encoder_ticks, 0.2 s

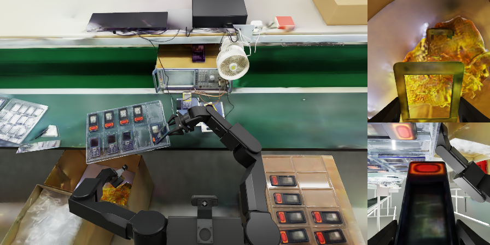R joints -84 2 70 -50 89 -58 -50, 487 164 900, -23 85 -48, -97 -26 0, 53. L joints 52 -64 -94 61 53 -26 -31, 372 529 459, 15 5 -99, -68 -72 -14, 53. Camera -123 48 1860, 56 3 -83, 2 -100 -3
1092,2074,2839,1476,3061,1390,1477,53,2637,1324,978,2743,2653,1747,1700,53

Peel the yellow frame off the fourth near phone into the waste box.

1092,2074,2839,1476,3061,1390,1477,42,2609,1378,966,2657,2639,1749,1741,50
